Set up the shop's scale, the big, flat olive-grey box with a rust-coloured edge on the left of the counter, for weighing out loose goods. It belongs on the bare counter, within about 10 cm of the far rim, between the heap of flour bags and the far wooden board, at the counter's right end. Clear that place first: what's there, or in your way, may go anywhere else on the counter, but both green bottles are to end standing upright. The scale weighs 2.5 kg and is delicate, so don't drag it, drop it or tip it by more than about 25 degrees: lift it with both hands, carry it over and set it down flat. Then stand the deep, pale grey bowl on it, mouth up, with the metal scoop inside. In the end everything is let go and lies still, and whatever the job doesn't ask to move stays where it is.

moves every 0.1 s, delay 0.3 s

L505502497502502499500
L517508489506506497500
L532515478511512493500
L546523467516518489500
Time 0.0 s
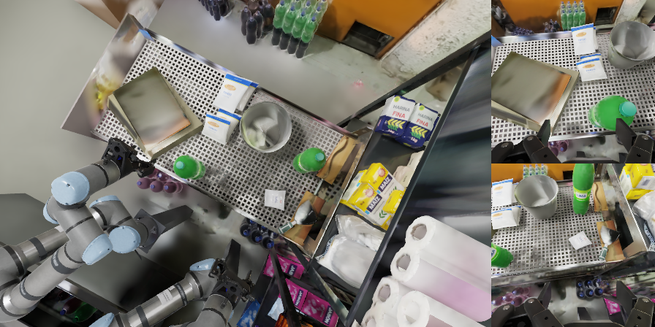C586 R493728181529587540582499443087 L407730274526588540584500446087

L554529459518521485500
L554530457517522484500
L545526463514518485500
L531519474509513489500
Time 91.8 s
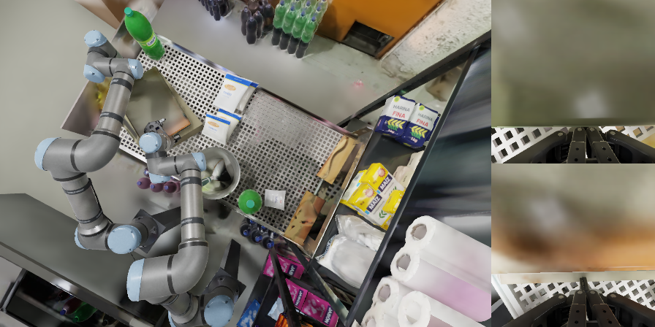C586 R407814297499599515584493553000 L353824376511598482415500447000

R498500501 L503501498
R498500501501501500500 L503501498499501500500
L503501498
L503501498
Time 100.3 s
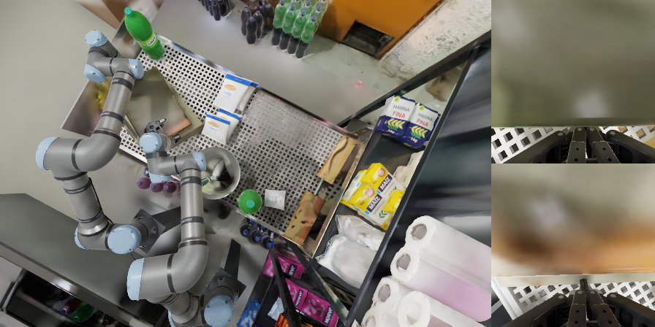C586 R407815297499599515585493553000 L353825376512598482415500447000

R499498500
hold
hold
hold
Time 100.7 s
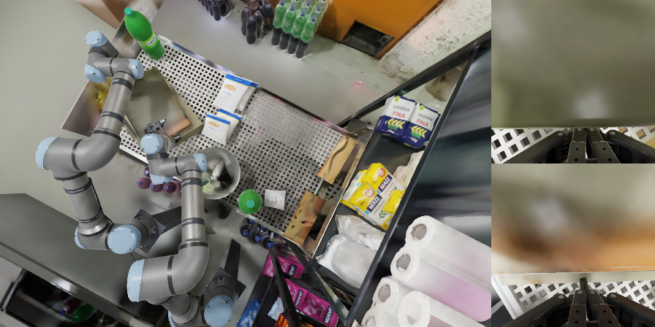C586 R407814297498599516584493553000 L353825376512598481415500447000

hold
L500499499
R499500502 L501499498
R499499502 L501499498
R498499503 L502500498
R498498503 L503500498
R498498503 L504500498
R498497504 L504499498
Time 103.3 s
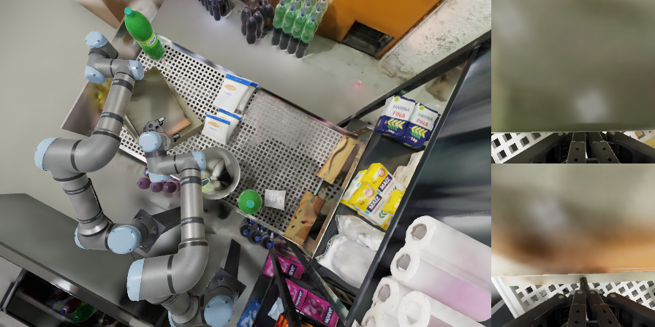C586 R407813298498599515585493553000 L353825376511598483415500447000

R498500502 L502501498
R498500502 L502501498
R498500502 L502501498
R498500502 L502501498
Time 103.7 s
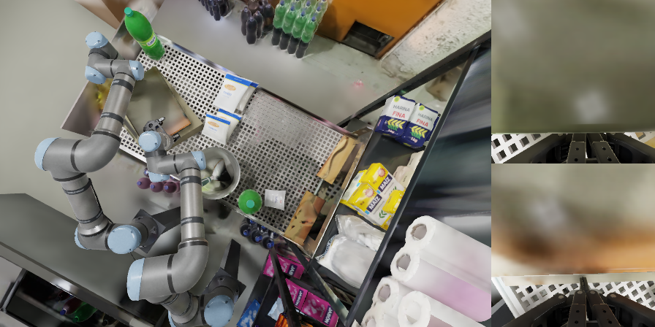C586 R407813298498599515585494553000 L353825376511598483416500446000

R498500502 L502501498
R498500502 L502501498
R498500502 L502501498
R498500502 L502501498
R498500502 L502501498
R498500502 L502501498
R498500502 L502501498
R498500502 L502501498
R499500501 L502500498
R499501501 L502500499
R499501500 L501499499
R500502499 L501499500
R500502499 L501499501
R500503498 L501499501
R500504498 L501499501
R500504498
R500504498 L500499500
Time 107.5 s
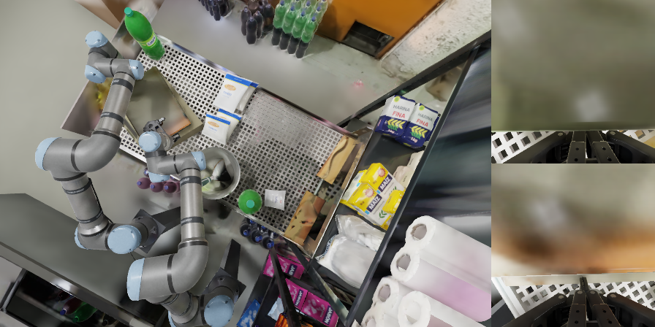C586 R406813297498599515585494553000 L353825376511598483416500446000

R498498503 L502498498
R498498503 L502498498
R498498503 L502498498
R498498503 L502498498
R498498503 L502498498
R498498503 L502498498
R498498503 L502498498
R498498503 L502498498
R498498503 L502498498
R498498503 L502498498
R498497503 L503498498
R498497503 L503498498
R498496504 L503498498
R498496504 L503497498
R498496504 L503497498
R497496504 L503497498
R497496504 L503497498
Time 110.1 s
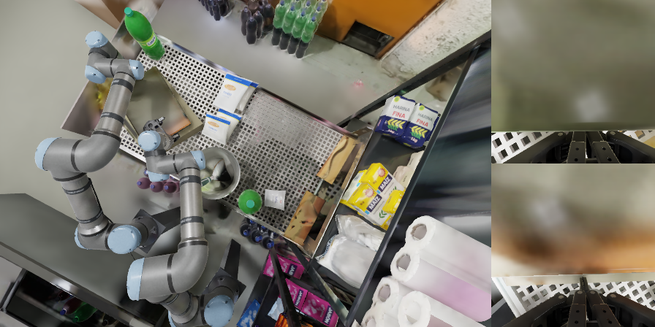C586 R406813297498599514585494553000 L353825376511598483416500446000

R497497504 L503497498
R497497504 L503497498
R497497504 L503497498
R498498503 L502498498
R498500502 L501498498
R499501501 L501499499
R500502500 L500499499
hold
R501502499 L500499500
R502503498 L499499501
R502503497
R502502498 L498499501
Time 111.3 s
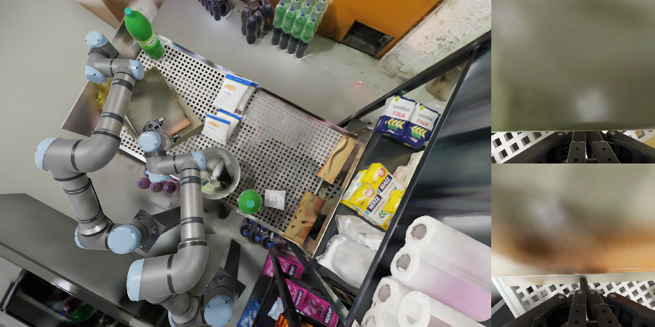C586 R406813297498599515585493553000 L353825376511598483416500447000

R502501498 L498500501
R501502499 L498500501
R501502499
R501503499
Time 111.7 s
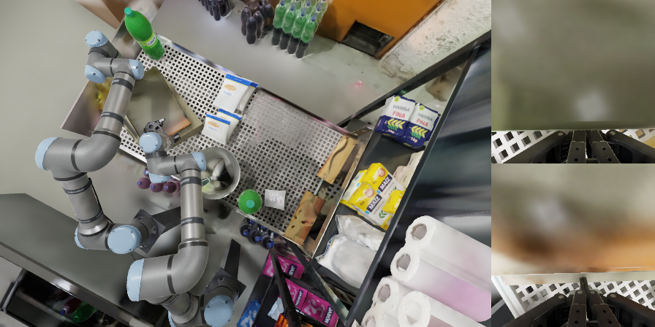C586 R407814297498599515584494553000 L353824376511598482415500447000

R501503499
R501503500
R501503500
R501503500
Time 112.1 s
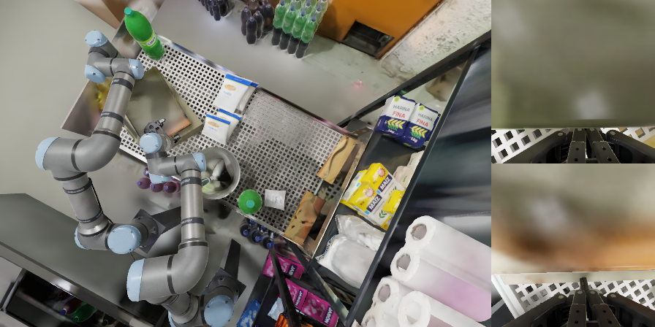C586 R407814296498599515584494553000 L353825377511598482415500447000

R501504500
R501505500
R501505500
R500505500
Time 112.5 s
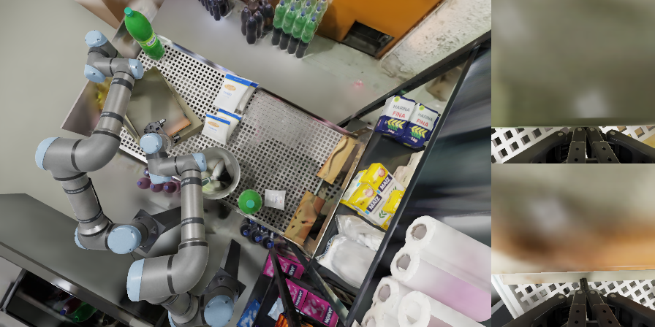C586 R407815296498599516584493553000 L353824377511598482415500447000

R500504500
R500504500
R500503500
R500503500
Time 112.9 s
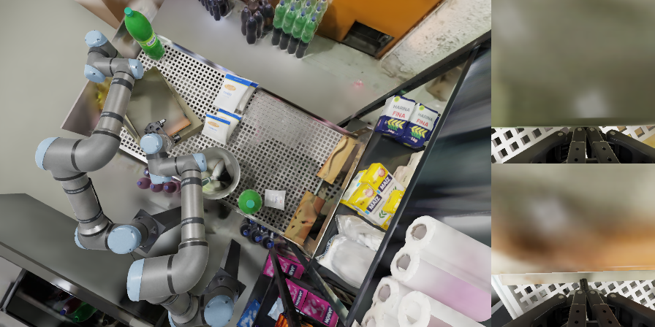C586 R407815296498599516584493553000 L353824377511598482415500447000

R500502500
hold
hold
hold
hold
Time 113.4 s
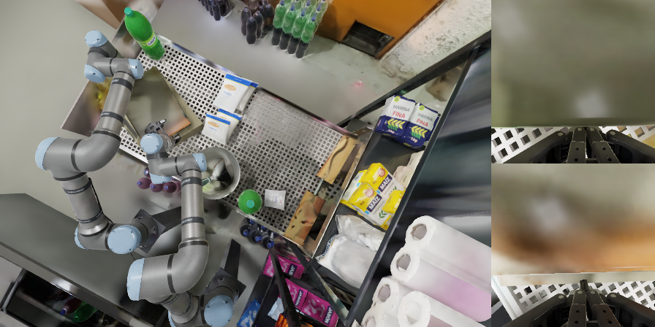C586 R407816296498599515584493553000 L353824377511598482415500447000

hold
R500499501 L501500499
R500499502
R500499502
R499499502 L501499499
R499499502 L501498499
L501498499
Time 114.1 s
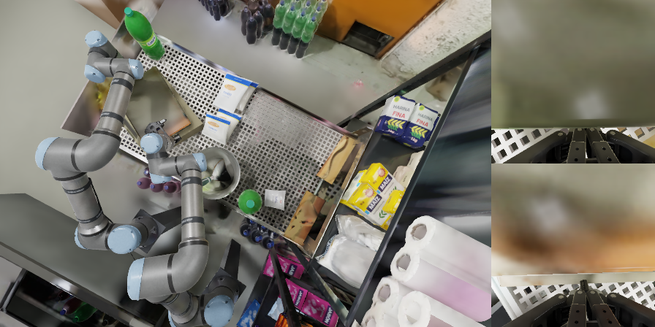C586 R407816297498599515584494553000 L353825376511598482415500447000

L501498500
R499499502 L501499499
R499499502
R498499502
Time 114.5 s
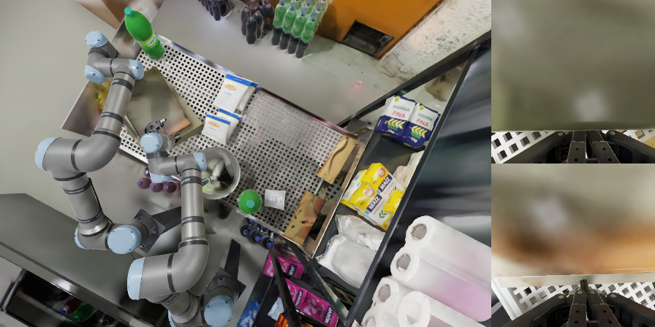C586 R407816297498599515585494553000 L353825376511598482415500447000

R498499502 L502500499
R498499502 L502500499
R498499502 L502500499
R498499502 L502500499
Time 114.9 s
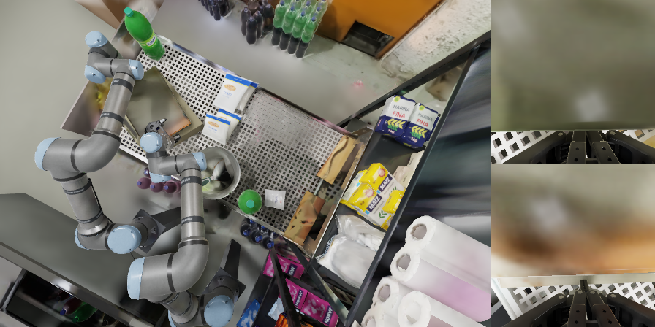C586 R407816297498599515585494553000 L353824376511598483415500447000

R498499502 L502500499
R498499502 L502500499
R498499502 L502500499
R498499502 L502500499
R498499502 L502500499
R498499502 L502500499
R498499502 L502500499
R498499502 L502500499
R498499502 L502500499
R498499502 L502500499
R498499502 L502500499
R498499502 L503499499
R498498502 L503500498
R498497503 L503500498
R498497503 L503501498
R498497503 L503500498
R498497503 L503500498
R498496503 L503500498
R498495504 L504500498
R498495504 L504500498
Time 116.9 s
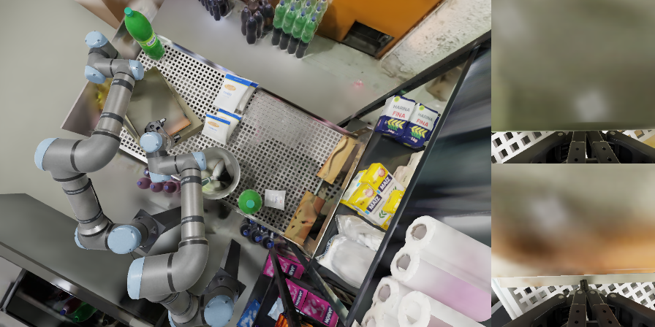C586 R407816297498599514585494553000 L353824376511598483416500446000

R498495504 L504500498
R498495504 L504500498
R498495504 L504500498
R498496504 L504500498
R498496504 L504500498
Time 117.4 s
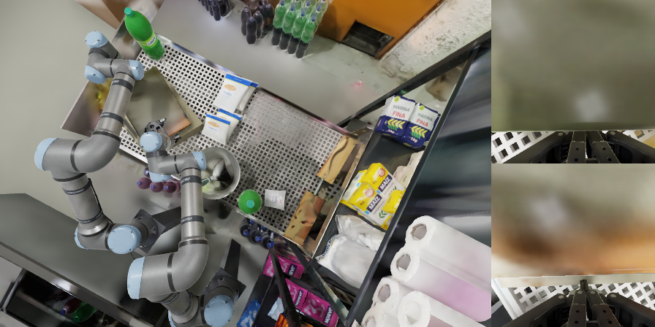C586 R407816297498599514585494553000 L353824376511598483416500446000

R497496504 L504500498
R497496504 L503500498
R497496504 L503500498
R497496504 L503500498
R497496504 L503500498
R497496504 L504500498
R497496504 L504500498
R497496504 L503500498
R497496504 L504500498
R497496504 L504500498
R497496504 L503500498
R497496504 L503500498
R497496504 L503500498
R497496504 L504500498
R497496504 L504500498
R497496504 L504500498
R497496504 L503500498
R497495504 L504499498
R497494505 L504499498
R497494505 L505499498
R497494505 L505499498
R496494505 L504499498
R496494505 L504498498
R496494505 L504498498
R496494505 L504498498
R496494505 L504498498
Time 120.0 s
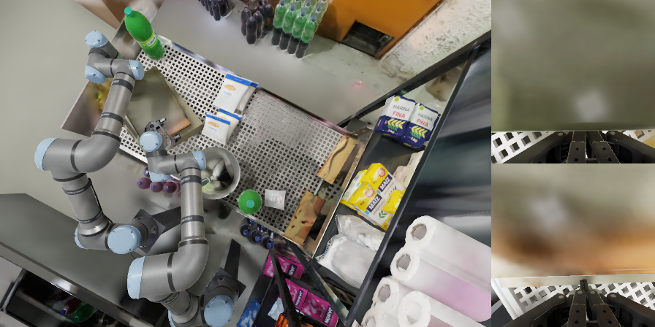C586 R407815297499599514585494553000 L353824376510598483416500446000

R496494504 L504498498
R496495504 L504498498
R496495504 L504499498
R496495504 L504499498
R496495504 L504499498
R497495504 L504499498
R497495504 L504499498
R497495504 L504499497
R496495504 L504499497
R496495504 L504499498
R496495504 L504499498
R496495504 L504500497
R496495504 L504501497
R496495505 L505501497
R495495504 L505501497
R495495505 L505501497
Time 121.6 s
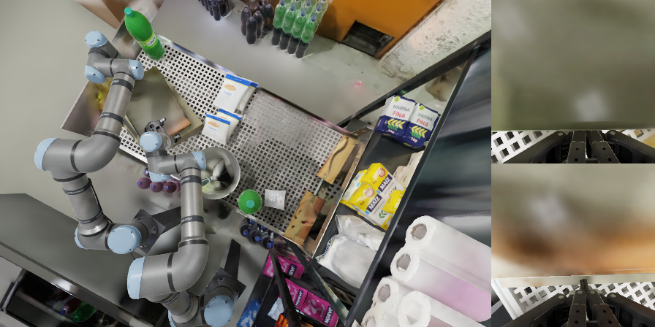C586 R407815297499599514585494553000 L353824376510598483416500446000

R495495504 L505501496
R496495504 L505501496
R496495505 L505501496
R495495505 L505501496
R495495505 L505501496
R496495505 L505500496
R496495504 L505500496
R496495504 L505500496
R496495504 L505500496
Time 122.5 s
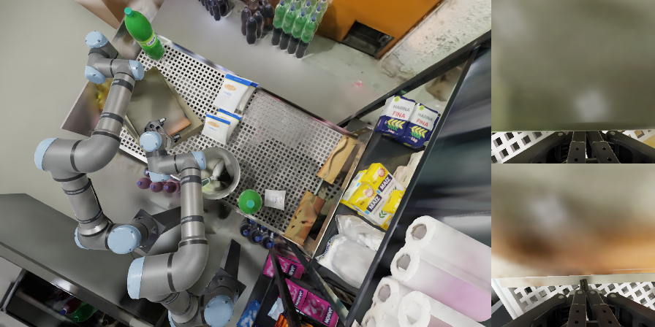C586 R407815297499599514585494553000 L353824376510598483416500446000

R495495505 L505500496
R495495505 L505500496
R495495505 L505500496
R495495505 L505500496
R496495505 L505500496
R496495504 L505501496
R496495504 L505501496
R496495504 L505501496
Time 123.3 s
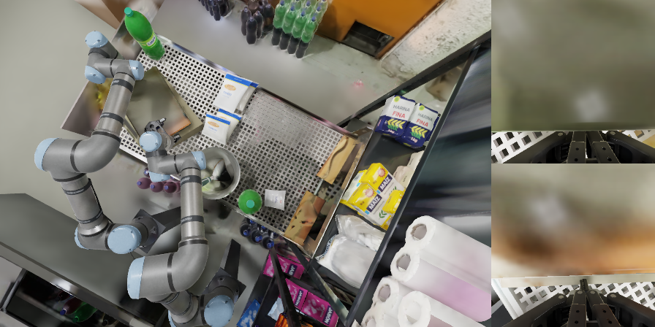C586 R407815297499599514585494553000 L353824376510598483416500446000

R496495504 L505502495
R496495504 L506502496
R496495504 L506501496
R496495505 L506501496
R496494505 L506501496
R496494506 L506502495
R496493506 L506502495
R496493506 L506502494
R496493506 L506503494
R496494506 L506502495
R496494506 L506502495
R496494506 L506502495
R496494506 L506502495
R500500500500500500500 L500500500500500500500
R500500500 L500500500
L499500502
L499496505
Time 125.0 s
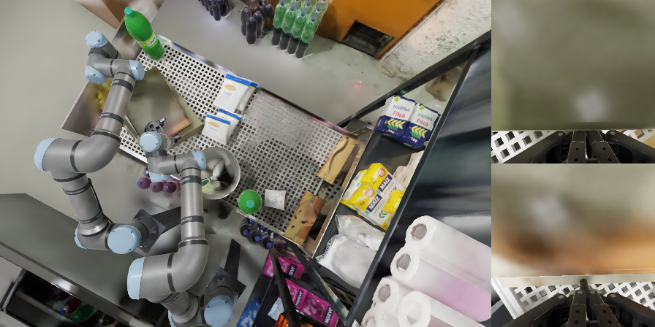C586 R407815297499599514585494553000 L354824376510598483416500446000

L499496505
L499497505
L498500503
L498502501
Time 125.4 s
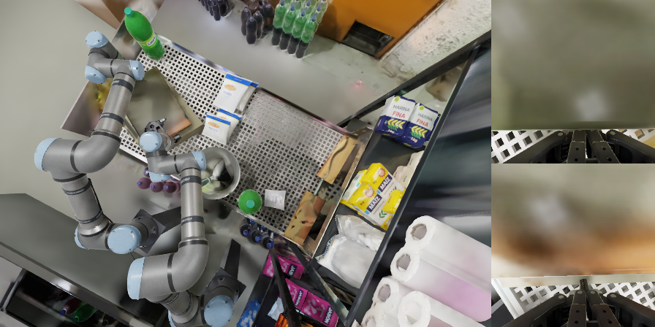C586 R407815297499599513585494553000 L354823376510598484416500446000

L498503500
L498502500
L499502499
hold
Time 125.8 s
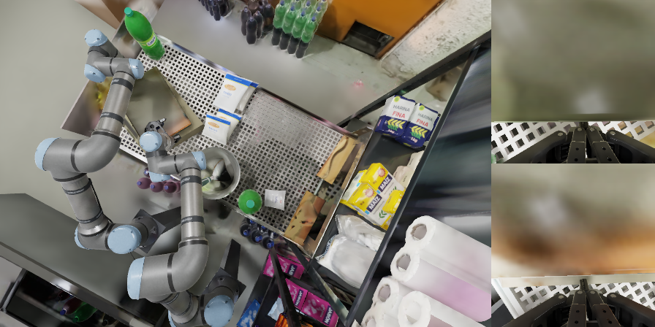C586 R407815297499599513585494553000 L354822377510598484416500446000

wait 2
L500502499
L499505498499500499500
L498506497
L499505498
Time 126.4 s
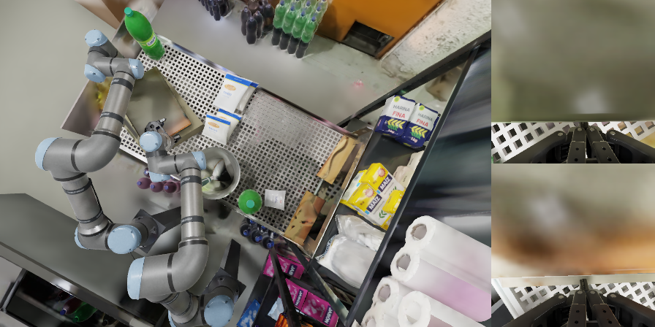C586 R407815297499599513585494553000 L353823377510598483416500446000

L499505498
L500503499
hold
hold
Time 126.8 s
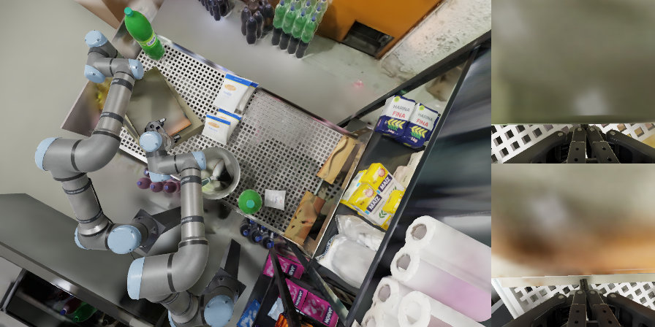C586 R407815297499599513585494553000 L353824377511598483416500446000

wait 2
R500501501501500500500
R500502500503500501500
R500503500504499501500
R500503499503499501500
R500502499503499501500
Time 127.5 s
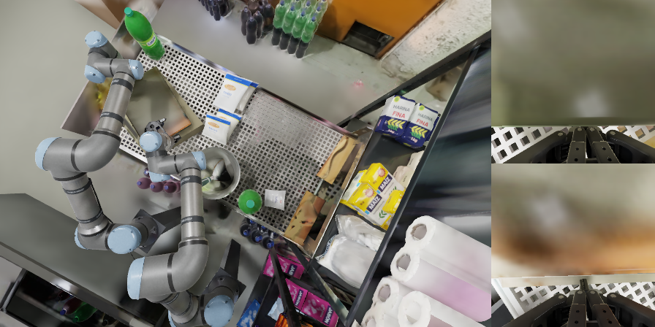C586 R407815297499599514585494553000 L353825376511598482416500446000

R500502499503499501500
hold
hold
hold
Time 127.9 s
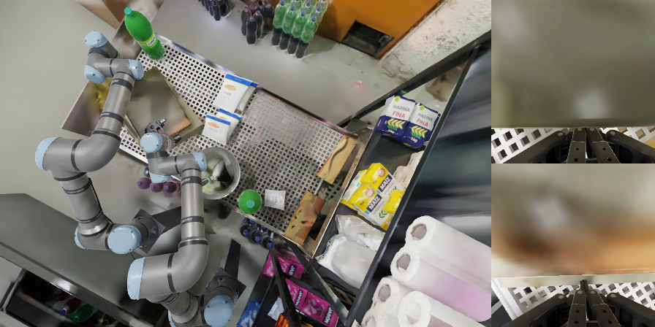C586 R407816297498599515585494553000 L353825376511598482416500446000

hold
hold
hold
hold
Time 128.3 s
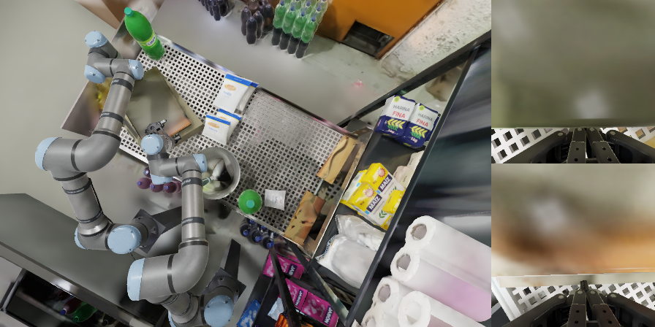C586 R407816296498599517584493553000 L353825376511598482416500446000

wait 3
R499500501 L501500499
R499499502
R499499503 L502500498
R499499503 L502500498
R498500502 L502499499
R498500502 L502497499
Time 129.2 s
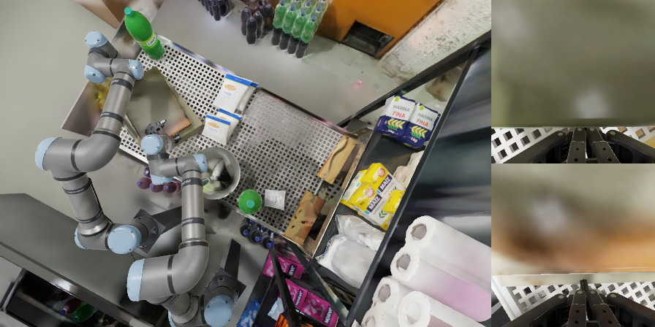C586 R407815297498599517584493553000 L353825376511598482416500446000

R497499502 L502497500
R497499502 L502497500
R497499502 L502498499
R497498503 L502499499
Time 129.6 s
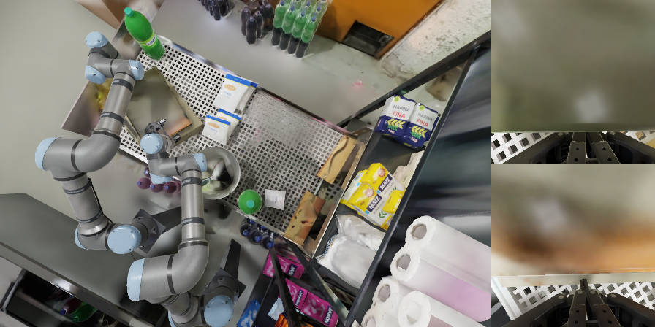C586 R407815297498599516584493553000 L353825376511598482416500446000

R497498503 L503499499
R497497504 L503500498
R497497504 L503499498
R497497504 L504499498
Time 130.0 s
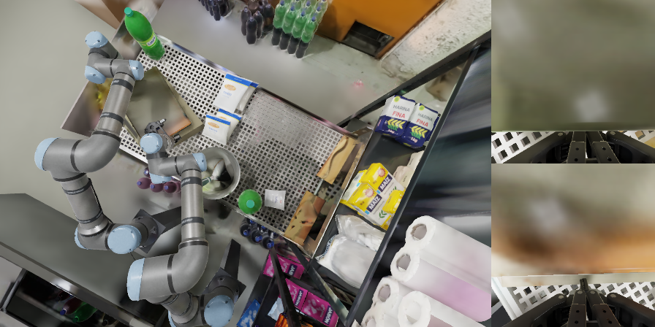C586 R407815297498599516584493553000 L353825376511598483416500446000

R497497503 L504499498
R496497503 L504499498
R496498503 L504499499
R496498503 L504499499
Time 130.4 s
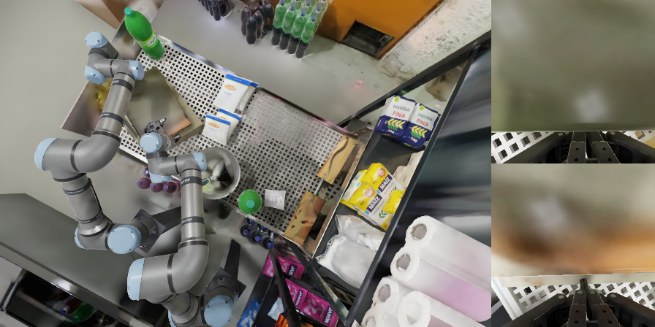C586 R407815297498599515584493553000 L353825376511598483416500446000

R496498503 L504499499
R496498503 L504499498
R496498503 L504499499
R496498503 L503500498
R496498503 L503500498
R496498503 L503500498
R496498503 L503500498
R496498503 L503500498
R496498503 L503500498
R496498503 L503500498
R496499503 L503501498
R496500502 L504501498
R497500502 L504501498
R497501502 L503501498
R497501502 L504502497
R498502501 L504503497
R498503502 L504503497
R498503502 L504504498
R498504501 L504504498
